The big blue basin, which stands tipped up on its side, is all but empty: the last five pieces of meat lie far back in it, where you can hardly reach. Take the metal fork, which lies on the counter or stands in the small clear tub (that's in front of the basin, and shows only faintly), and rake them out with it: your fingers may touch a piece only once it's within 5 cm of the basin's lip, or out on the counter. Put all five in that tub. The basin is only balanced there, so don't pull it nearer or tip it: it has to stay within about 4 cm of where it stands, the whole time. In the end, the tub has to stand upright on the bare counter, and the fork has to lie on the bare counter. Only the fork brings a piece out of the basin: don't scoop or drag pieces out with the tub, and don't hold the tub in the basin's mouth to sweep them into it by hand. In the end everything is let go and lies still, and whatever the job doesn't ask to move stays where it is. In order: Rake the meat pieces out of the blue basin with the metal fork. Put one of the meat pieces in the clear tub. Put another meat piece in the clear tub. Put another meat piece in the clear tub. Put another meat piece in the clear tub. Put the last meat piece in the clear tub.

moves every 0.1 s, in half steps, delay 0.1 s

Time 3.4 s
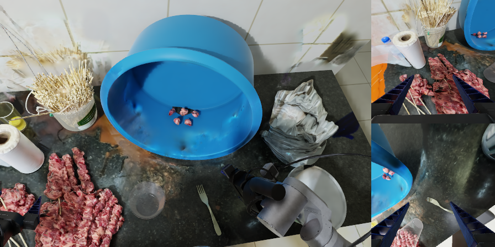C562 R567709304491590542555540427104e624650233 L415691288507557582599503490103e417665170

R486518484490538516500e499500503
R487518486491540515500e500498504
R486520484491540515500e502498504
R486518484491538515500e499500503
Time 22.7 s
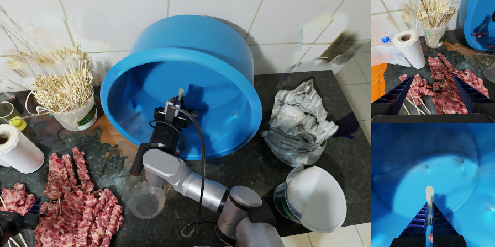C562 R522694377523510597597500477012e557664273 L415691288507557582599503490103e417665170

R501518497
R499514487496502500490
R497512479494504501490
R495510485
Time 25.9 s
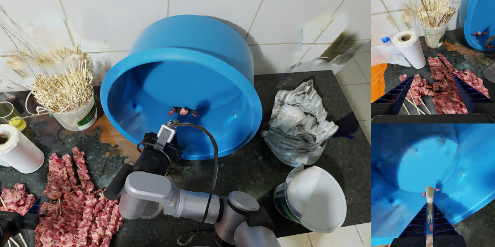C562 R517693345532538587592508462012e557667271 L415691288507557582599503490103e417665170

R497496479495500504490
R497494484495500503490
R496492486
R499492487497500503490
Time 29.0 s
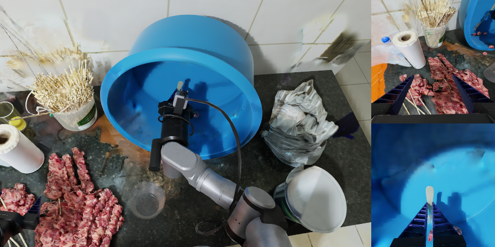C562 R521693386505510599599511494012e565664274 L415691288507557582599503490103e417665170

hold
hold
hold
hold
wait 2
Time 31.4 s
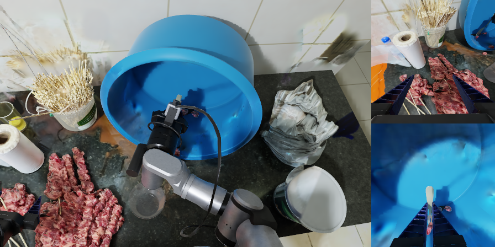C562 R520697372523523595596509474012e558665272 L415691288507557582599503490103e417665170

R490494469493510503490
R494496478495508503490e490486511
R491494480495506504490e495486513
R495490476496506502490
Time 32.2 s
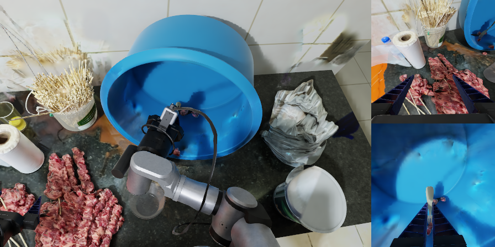C562 R519695363532531589592511463012e554664273 L415691288507557582599503490103e417665170

R492498468492498506490e513498505
R498500477495500504490e511494506
R494494478497500503490
R493496475495498503490
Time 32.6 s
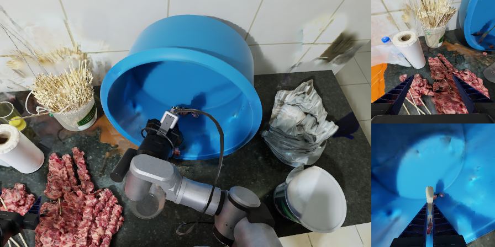C562 R518695358531536588592512462012e556664273 L415691288507557582599503490103e417665170

R495496474493498503490
R496500478495500503490
R496496482495500503490
R496496482493498503490
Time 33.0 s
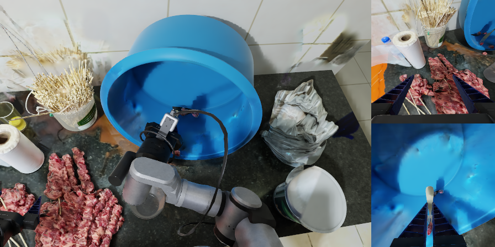C562 R517694353530540587592513463012e557664273 L415691288507557582599503490103e417665170

R494492483495498504490
R500494485495500503490
R498496486
R498486496
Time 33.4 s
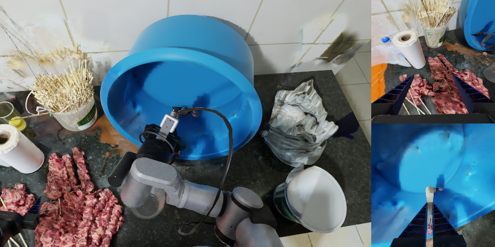C562 R516692350529544585592513463012e557664273 L415691288507557582599503490103e417665170

R499478503
R499470507
R502470508
R500482504
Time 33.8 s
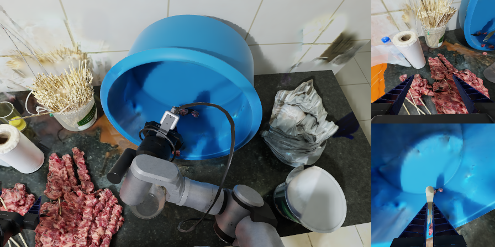C562 R516688351528544585592513463012e557663274 L415691288507557582599503490103e417665170

R500494500
hold
hold
R501500506504498498490e505498502
R503498531515494495490e514492507
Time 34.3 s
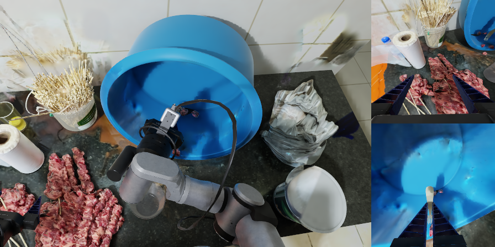C562 R516687352528543586592513463012e558661276 L415691288507557582599503490103e417665170

R506496561531490490490e526486514
R513500580539482484490e537478518
R519508588541474479490e545472521
R531518587536470477490e549470519
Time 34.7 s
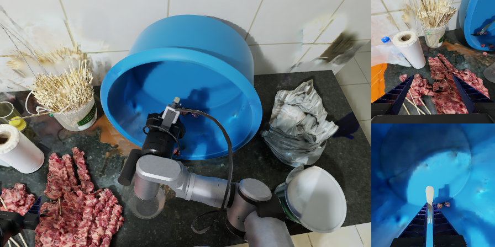C562 R517686365520521596596514476012e564659278 L415691288507557582599503490103e417665170

R540526578528468474490e550470517
R552532564517472475490e545470512
R550532545507478477490e535476510
R535520528504486485490e522484505
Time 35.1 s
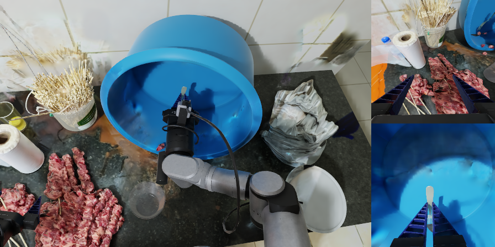C562 R526691380501502600600501499012e573653281 L415691288507557582599503490103e417665170

R514510511501494493490e507494501
hold
hold
hold
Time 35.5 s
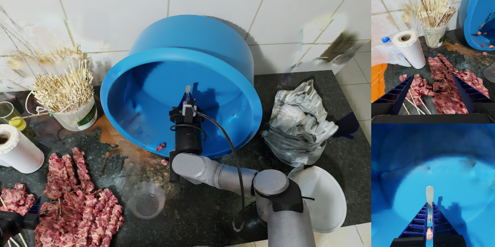C562 R529693383497501600600496503012e575651282 L415691288507557582599503490103e417665170

hold
R499512498
R499524498
R497534495
R500524496
R500516485497500499490
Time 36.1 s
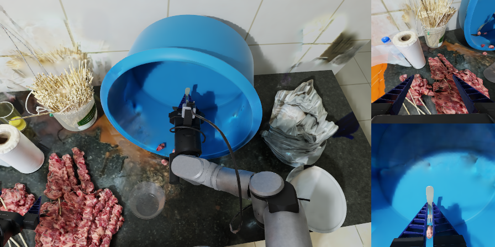C562 R529697383497501600600496503012e574653281 L415691288507557582599503490103e417665170

R497514475494498501490
R500512480
R500502480494498501490
R501498473493498499490
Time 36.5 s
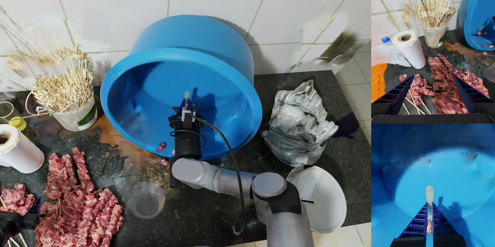C562 R528699379495504600600496505012e576653281 L415691288507557582599503490103e417665170

R499496470493498499490
R497498479
R497496479494498501490
R501496473491498500490
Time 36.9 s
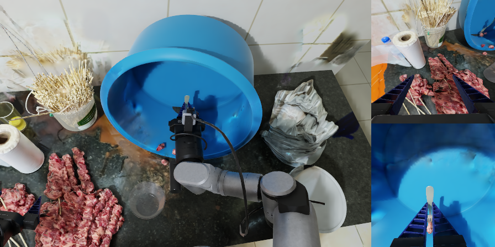C562 R528698375494509599600496506012e580651281 L415691288507557582599503490103e417665170

R497492470492498502490
R495494480
R498496481496498500490
R500496476493498499490
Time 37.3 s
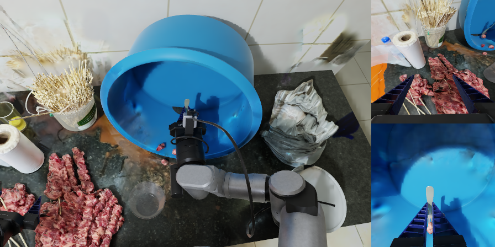C562 R528697370493514599600496508012e584648281 L415691288507557582599503490103e417665170

R497492470491498500490
R497494479
R498494481496498500490
R500496476493498499490
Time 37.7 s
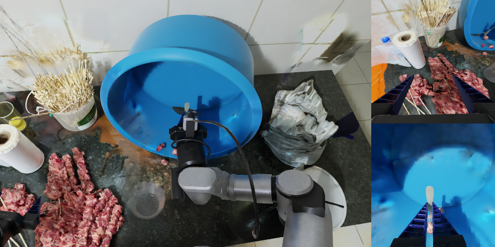C562 R528697365492519598600496509012e587646281 L415691288507557582599503490103e417665170

R497494470491498500490
R497494479
R498494481496500502490
R500496476494500501490
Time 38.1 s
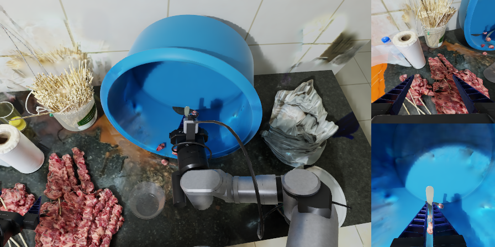C562 R528696360491524597599496510012e590644281 L415691288507557582599503490103e417665170

R497496470491500500490
R497494479
R497494479496500500490
R500496476493500499490
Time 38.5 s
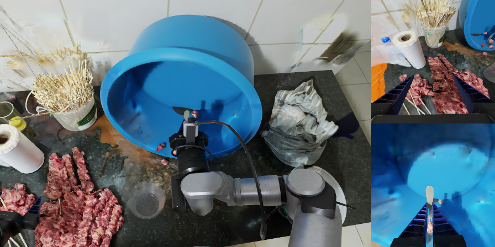C562 R528695356492528596599496510012e591643281 L415691288507557582599503490103e417665170

R497494470493500499490
R498494481
R498496481494500501490
R500496476491500500490
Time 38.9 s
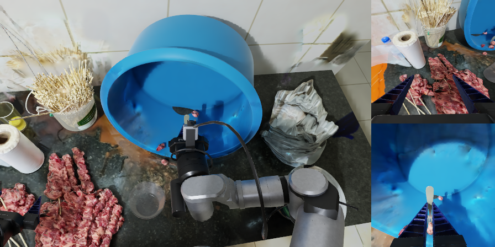C562 R528695351492532594599495510012e592642281 L415691288507557582599503490103e417665170

R496494471493500499490
R497494479
R495494480496500500490
R496496478493500499490
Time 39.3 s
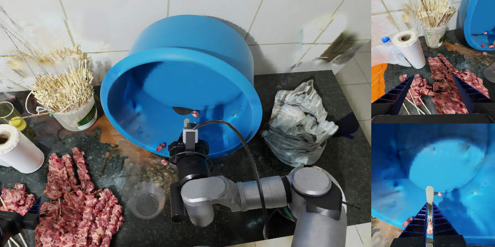C562 R528694346493538592599495510012e593640281 L415691288507557582599503490103e417665170

R498494477494500501490
R499494478494500501490
R498494481494500501490
R497490484
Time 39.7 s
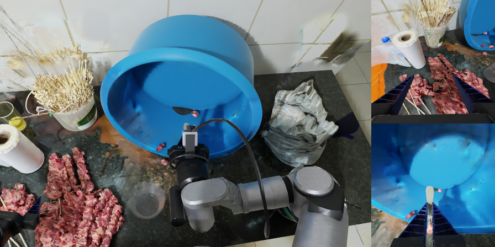C562 R528693342493542591599495510012e593639281 L415691288507557582599503490103e417665170

R500490485497500499490
R500492485495500498490
R499492487
R497482495
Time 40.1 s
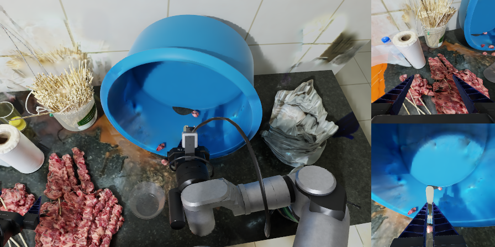C562 R527692338493544589599495510012e593638281 L415691288507557582599503490103e417665170

R499474498
R500468500
R500472500
R498484501
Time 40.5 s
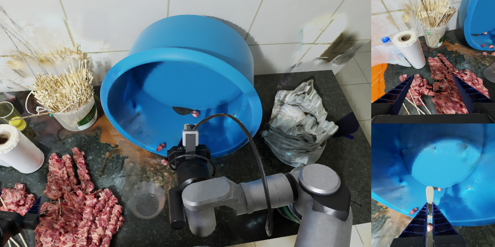C562 R527687338493545589599495510012e593636282 L415691288507557582599503490103e417665170

R500494500
hold
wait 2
R500500504e498502501
R499502522503504503490e494506501
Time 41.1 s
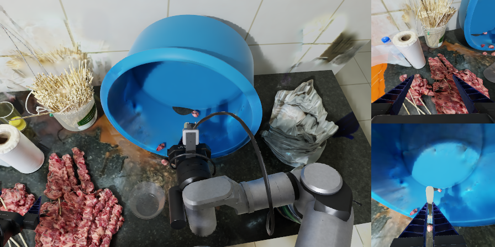C562 R527686338493544589599495510012e593635282 L415691288507557582599503490103e417665170

R501506546511508504490e487516501
R503510565515510504490e483524501
R507516578518512505490e478528501
R513516586521512503490e476530500
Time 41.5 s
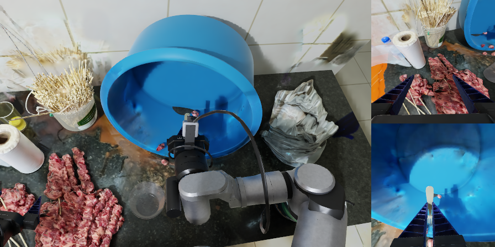C562 R527686349497536593600498505012e591638282 L415691288507557582599503490103e417665170

R520518587522510499490e473534499
R524520586522510496490e472536496
R527520578523508494490e469536495
R527522569522506490490e471534494
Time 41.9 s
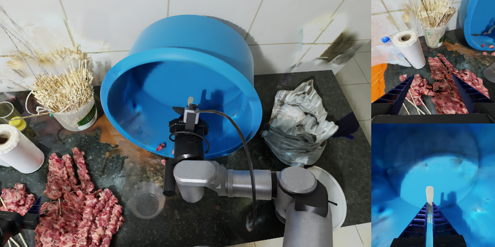C562 R531688367503519598600497498012e585645282 L415691288507557582599503490103e417665170

R529522557518504487490e472532493
R525520546516502486490e477528493
R522518534512500488490e480524494
R515516524508500490490e484518494
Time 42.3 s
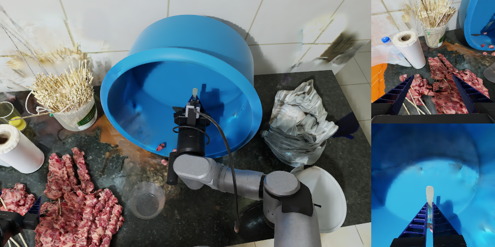C562 R535691379505504600599489495012e580651281 L415691288507557582599503490103e417665170

R510512513504500494490e489512496
R503508503e495506498
R499504498
hold
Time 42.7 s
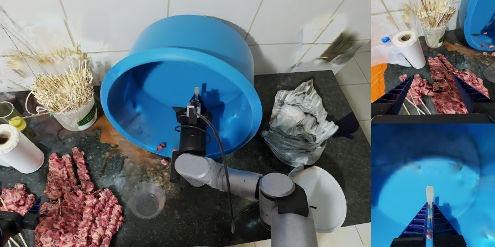C562 R537693381505501600599486495012e578653280 L415691288507557582599503490103e417665170

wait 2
R499514498
R498526496
R501532497
R501520497
R499514489497500499490
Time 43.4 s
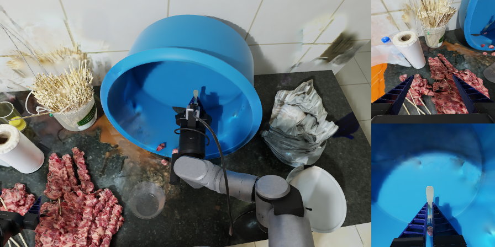C562 R537697381505502600599486495012e577655279 L415691288507557582599503490103e417665170

R495514480494500501490
R495508474490502502490
R496496473490502502490
R494492472491500504490
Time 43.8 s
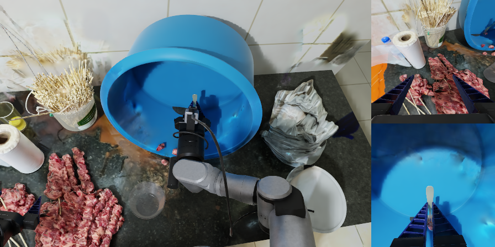C562 R536698376506507600599486495012e579655279 L415691288507557582599503490103e417665170

R497496484495500503490
R497496484492500502490
R498494477490500502490
R494490472491500504490
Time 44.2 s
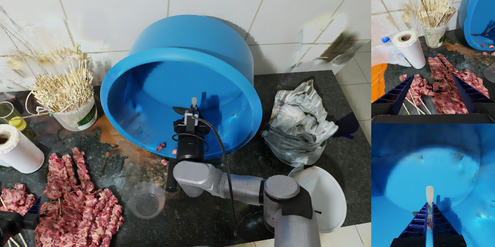C562 R535698372506513599599488495012e582653279 L415691288507557582599503490103e417665170

R496494482
R497494484495500503490
R499496478492502502490
R495494474490500502490
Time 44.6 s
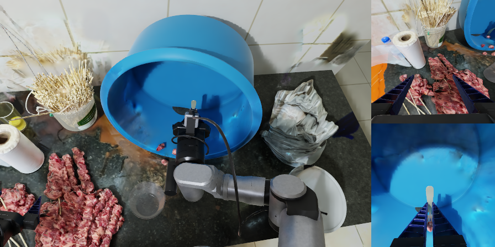C562 R534697368506518598599489496012e584651279 L415691288507557582599503490103e417665170

R494494483494500501490
R497492484494500501490
R494494478490500502490
R495492474490500502490
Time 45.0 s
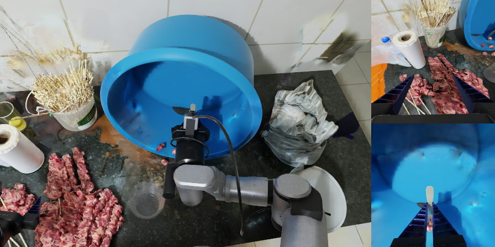C562 R534696363506526596599490496012e586650279 L415691288507557582599503490103e417665170

R495492485
R495492485495500503490
R496494478492502502490
R495492474490500502490
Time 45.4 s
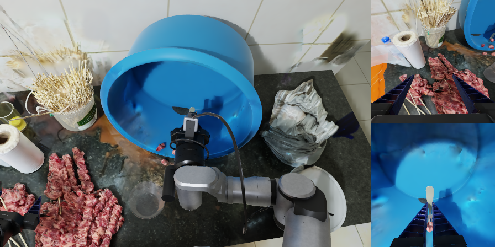C562 R533695359506530595600491496012e587649279 L415691288507557582599503490103e417665170

R495494485
R498492486496500500490
R497496479494502501490
R495494480492502502490
